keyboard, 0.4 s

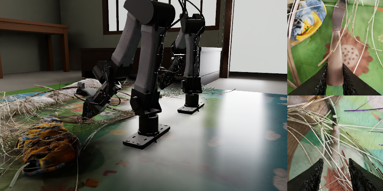R 105 208 1321, -56 83 -3, -3 1 100, 49. L -227 258 875, -63 76 17, 26 0 97, 25. Camera 277, 0 19 98, 100 0 0

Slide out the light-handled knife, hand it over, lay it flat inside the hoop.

R> a1 f5 L> f1 z14
